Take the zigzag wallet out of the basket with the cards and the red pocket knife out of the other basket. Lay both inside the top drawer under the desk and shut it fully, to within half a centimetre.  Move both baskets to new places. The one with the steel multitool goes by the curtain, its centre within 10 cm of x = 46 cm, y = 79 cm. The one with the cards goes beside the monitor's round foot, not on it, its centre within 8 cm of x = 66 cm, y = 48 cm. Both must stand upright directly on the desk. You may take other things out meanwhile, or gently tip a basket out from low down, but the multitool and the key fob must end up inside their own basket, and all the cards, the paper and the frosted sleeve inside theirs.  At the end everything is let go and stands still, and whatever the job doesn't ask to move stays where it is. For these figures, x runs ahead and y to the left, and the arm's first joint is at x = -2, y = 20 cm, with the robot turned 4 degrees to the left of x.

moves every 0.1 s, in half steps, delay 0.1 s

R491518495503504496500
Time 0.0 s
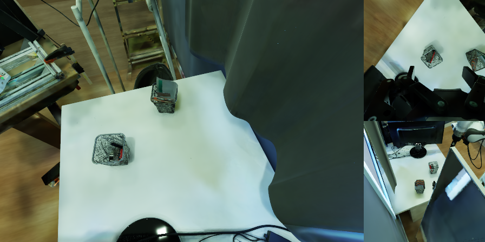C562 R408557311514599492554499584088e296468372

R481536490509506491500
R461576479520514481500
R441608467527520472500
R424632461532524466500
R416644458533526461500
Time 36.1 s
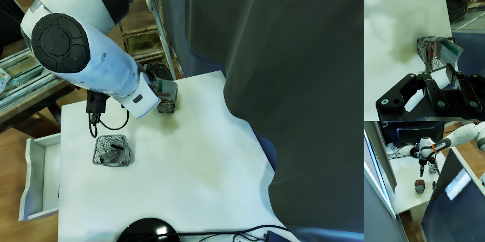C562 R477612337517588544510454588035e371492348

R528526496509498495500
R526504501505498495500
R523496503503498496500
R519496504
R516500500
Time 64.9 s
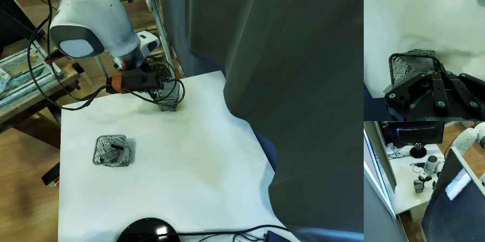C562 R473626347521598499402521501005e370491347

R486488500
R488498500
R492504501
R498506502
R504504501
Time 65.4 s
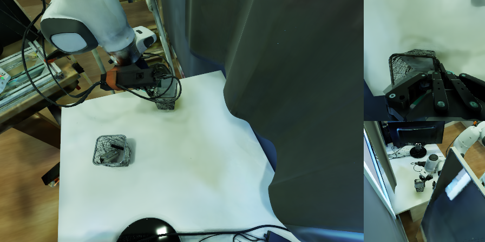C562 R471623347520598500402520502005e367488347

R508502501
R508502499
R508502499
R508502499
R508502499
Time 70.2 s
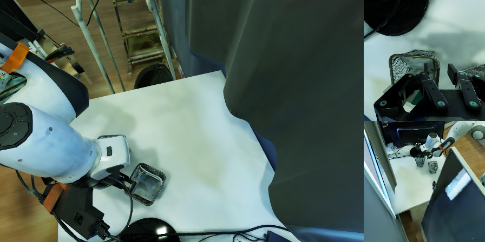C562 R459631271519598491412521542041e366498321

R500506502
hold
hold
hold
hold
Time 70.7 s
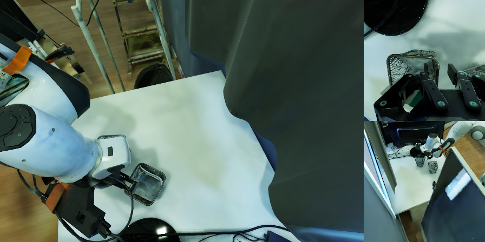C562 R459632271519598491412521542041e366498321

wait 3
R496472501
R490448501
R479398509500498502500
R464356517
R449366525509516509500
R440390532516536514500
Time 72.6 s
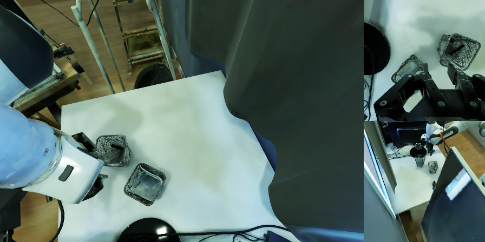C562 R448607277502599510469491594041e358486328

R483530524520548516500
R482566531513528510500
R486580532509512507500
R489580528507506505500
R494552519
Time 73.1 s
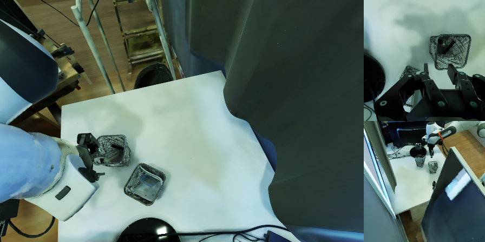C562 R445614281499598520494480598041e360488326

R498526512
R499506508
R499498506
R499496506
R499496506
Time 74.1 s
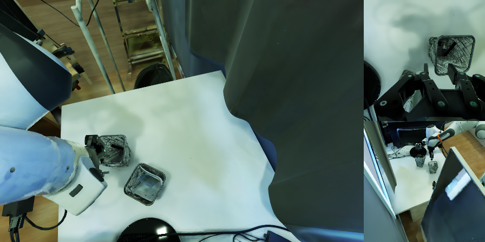C562 R445619283498598521495479598041e362491326

R494498501
R494498501
R496500501
hold
hold
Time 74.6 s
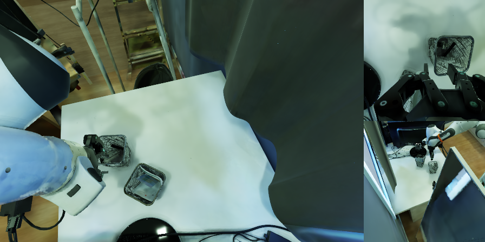C562 R444618283498598521495479598041e362490326

hold
R501522504
R501544506498502500500
R501560510
R505572509
R507574507
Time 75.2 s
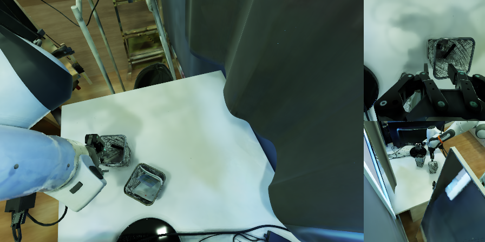C562 R443622284498598521496479598041e362491325

R509570505
R510552501
R512534498
R512520496500500498460
R513514494500500498460
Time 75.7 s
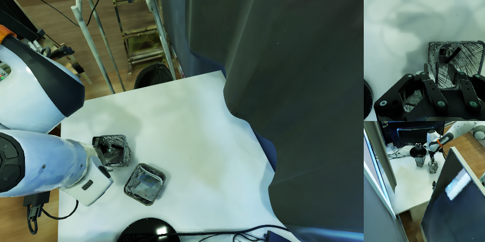C562 R443631286498598521496479598039e365494324

R511510495500500498464
R509510495500498500473
R507508495500498500483
R505506495500498500493
R503498496500498500495
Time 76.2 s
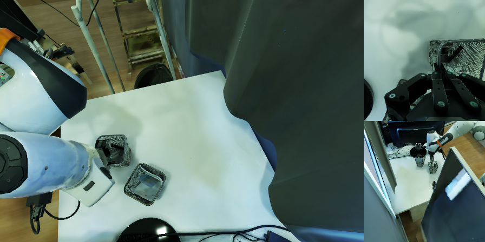C562 R444632286499598521497479598005e365495324

R503498496500498500495
R502478498500498500495
R500458498
R500444498
R498430500
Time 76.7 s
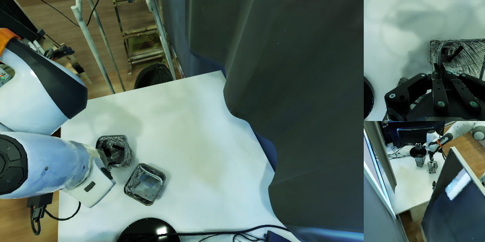C562 R445631285500598521497479598005e365495324

R492436503
R487448506
R483460506
R481470507501498506495
R479474507501498506495
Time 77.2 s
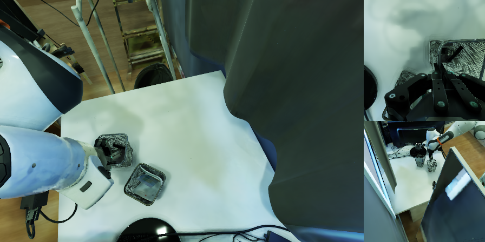C562 R447626284502598520496480598005e364493325

R479474507501498506495
R480476505
R484480502
R486488502
R490498503
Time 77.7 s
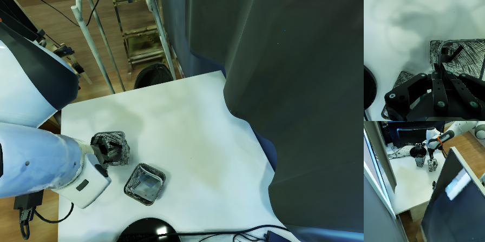C562 R445623285499598521495479598005e363492325

R494504503
R498506502
R502504500
R506502497
R505502495
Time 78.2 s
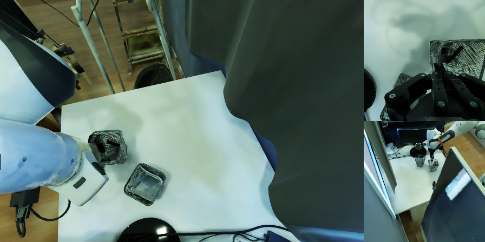C562 R443622286498598521496479598005e362491326

R505502495
R505502495
R505502495
R506502497
R506502497
R506502497
R506502497
R504502498
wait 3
R518502518502504500495
R533502534502508500495
R565502570502514500495
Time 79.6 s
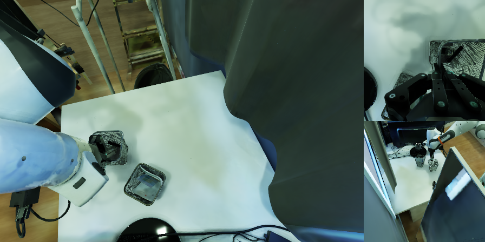C562 R444622286499598520496480598005e363491327

R592504601502520500495
R613506623502524500495
R620508632502526498495
R622508630504528498495
R619508624504528498495
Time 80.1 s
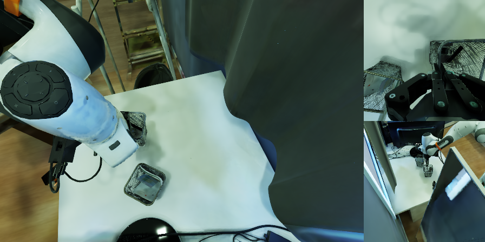C562 R460622305501598519508481598005e368493333

R616508620504528499495
R618508616504528499495
R620508618506530499495
R620510620506530499495
R613512612506528499495
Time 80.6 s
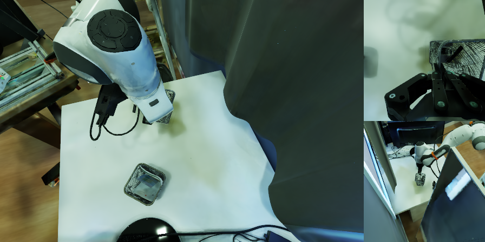C562 R480621328505598518523482596005e376500342

R607512607506526501495
R581528578506520501495
R559544553506514503495
R533550524504508503495
R517548506505504505495
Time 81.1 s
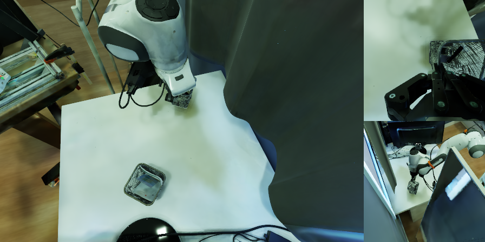C562 R496625346509598517535481592005e383509348

R510540499504504503495
R508532497
R506520501
R506510501
R506504503504502501535
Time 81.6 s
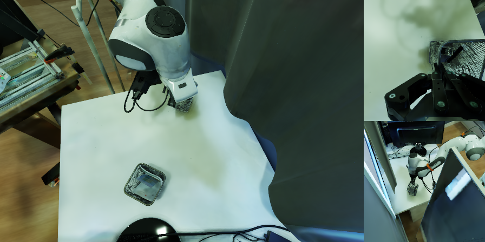C562 R497631346508598517536481592005e385515348

R504504503504502501535
R504504503504502501532
R498510502504502503523
R494512501502500504514
R494512499
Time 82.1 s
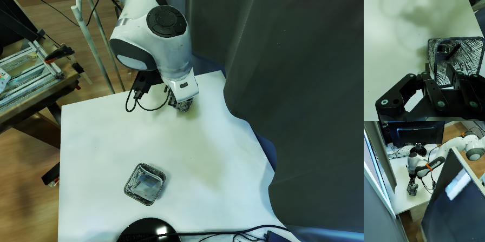C562 R498631346508598518537480591039e386515348

R496506499
hold
hold
R500496500
hold
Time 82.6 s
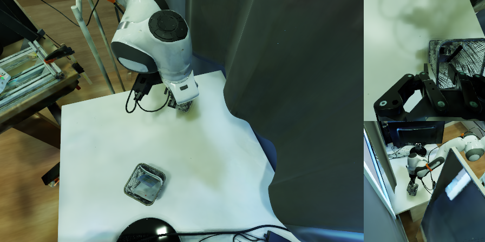C562 R498632346507598519537480591041e386516348

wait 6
R496480497
R493460493
R490418485
R485380478
R464356470
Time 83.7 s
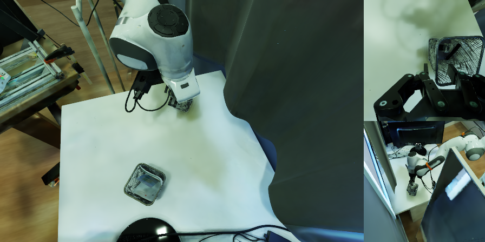C562 R498627345508598519536480591041e385514348

R441346467
R411362465
R389382468
R384408473
R386426478
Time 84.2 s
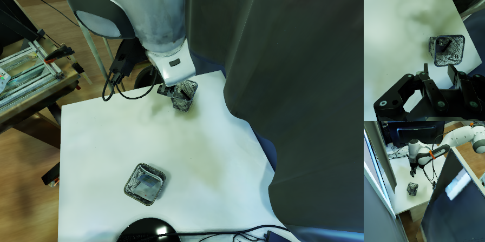C562 R492602338508598519536479591041e376498346

R403446486
R418458492
R441476497
R458488501
R470496504
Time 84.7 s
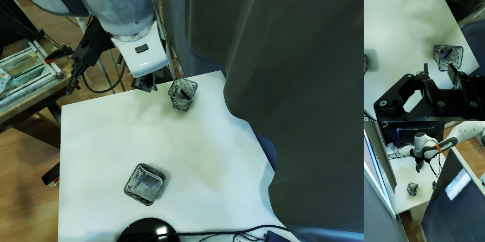C562 R480592335508598519536479591041e366487346

R478500503
R484500502
R486498502
R488496502
R494496501
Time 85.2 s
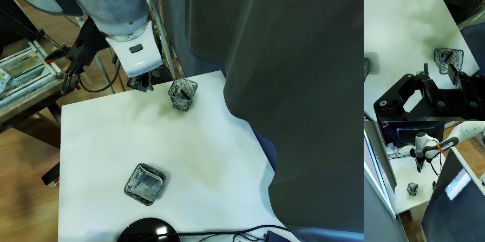C562 R478593335506598520536479591041e364486347

hold
hold
R504502499
R504504499
R504502499
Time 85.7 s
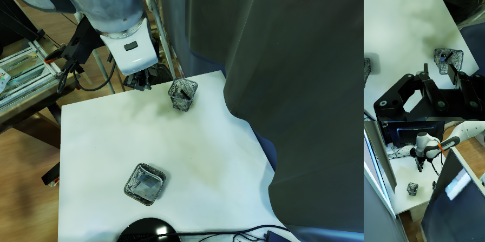C562 R477592335507598519537479591041e363484347

R504502499
hold
hold
hold
hold
hold
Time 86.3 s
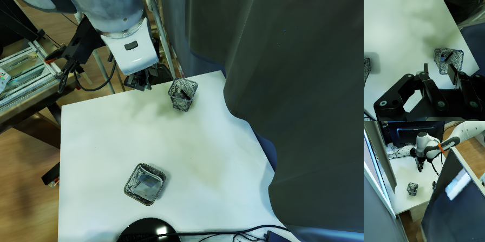C562 R477592335507598519536480591041e363484347

hold
hold
hold
hold
hold
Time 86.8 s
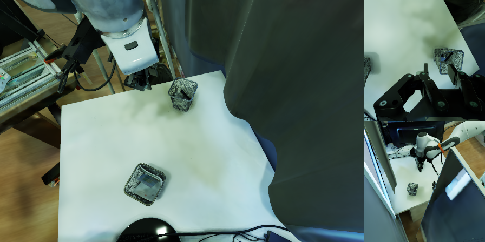C562 R477592335507598519536480591041e363484347

hold
hold
hold
hold
hold
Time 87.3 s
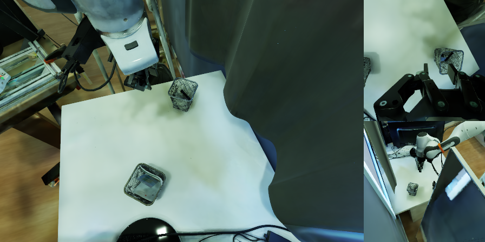C562 R477592335507598519536480591041e363484347

done
